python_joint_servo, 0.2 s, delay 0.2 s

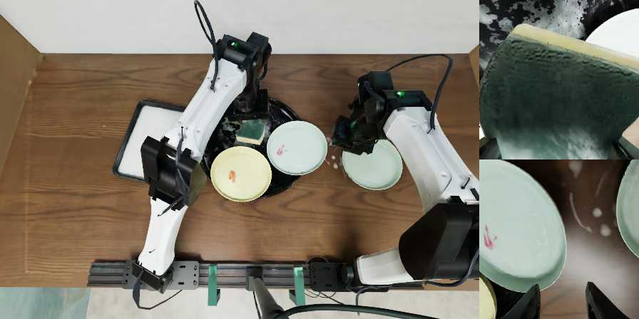R joints 0 99 79 -65 -6 22, 337 -223 140, 9 10 -99, -33 -94 -12, 31. L joints -27 134 135 -89 12 -27, 395 9 164, -6 -20 -98, 1 -98 20, 54. Camera 64 37 789, 33 1 -94, 1 -100 -1
right.servo_j([0.004, 1.723, 1.381, -1.134, -0.109, 0.387])
right.gripper.move(0.031)
left.servo_j([-0.473, 2.336, 2.362, -1.552, 0.212, -0.470])
left.gripper.move(0.054)

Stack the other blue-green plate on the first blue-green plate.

right.servo_j([0.011, 1.756, 1.208, -0.933, -0.107, 0.391])
left.gripper.move(0.013)
